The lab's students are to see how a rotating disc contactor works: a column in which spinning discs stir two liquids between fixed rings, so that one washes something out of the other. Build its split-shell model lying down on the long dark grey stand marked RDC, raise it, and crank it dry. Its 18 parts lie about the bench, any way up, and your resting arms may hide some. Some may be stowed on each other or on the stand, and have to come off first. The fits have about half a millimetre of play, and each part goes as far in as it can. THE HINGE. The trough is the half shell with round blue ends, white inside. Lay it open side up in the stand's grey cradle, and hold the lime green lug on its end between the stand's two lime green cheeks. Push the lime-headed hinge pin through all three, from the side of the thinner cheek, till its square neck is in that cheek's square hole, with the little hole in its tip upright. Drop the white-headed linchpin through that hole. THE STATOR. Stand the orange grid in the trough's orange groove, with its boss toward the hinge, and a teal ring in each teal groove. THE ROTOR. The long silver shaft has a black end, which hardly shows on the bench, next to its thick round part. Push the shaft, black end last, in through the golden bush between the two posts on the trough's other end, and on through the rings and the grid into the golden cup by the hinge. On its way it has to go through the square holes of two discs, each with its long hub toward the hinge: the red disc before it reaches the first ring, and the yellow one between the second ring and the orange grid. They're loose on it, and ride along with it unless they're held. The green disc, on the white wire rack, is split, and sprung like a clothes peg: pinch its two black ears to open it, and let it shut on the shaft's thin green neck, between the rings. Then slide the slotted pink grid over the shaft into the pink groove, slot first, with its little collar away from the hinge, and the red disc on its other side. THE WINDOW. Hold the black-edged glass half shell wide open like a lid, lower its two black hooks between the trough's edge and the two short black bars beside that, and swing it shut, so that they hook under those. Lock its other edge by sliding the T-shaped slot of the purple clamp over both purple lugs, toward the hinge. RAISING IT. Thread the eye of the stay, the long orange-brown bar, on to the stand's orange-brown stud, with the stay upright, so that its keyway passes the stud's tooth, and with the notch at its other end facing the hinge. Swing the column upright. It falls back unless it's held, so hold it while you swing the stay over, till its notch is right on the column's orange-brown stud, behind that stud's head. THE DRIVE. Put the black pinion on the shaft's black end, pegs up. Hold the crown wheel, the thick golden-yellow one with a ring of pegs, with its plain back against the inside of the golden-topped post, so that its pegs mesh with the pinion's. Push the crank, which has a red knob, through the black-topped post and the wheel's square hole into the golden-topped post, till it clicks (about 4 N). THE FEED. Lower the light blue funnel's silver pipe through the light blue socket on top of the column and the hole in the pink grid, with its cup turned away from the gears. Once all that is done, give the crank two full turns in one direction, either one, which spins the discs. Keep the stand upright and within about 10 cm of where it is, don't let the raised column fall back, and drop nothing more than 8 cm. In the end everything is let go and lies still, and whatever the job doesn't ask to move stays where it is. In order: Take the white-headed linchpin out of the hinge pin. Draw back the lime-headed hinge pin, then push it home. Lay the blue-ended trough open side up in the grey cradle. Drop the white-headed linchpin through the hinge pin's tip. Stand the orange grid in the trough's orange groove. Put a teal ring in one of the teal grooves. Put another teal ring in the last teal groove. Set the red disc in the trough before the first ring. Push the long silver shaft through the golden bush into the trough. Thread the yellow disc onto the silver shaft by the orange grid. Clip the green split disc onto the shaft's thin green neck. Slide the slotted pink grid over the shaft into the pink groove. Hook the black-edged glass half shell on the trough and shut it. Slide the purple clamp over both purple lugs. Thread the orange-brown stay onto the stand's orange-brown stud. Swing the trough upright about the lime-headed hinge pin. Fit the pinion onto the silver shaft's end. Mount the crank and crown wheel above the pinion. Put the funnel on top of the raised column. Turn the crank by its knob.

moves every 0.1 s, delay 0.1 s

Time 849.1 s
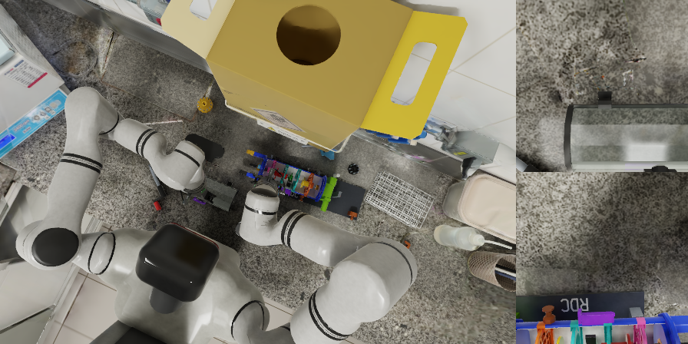C583 R508708268508597524406500533011e538593230 L458721255492598482592500460015e419646295

L501507500500501501490
L500504500
L500503499
L499504500
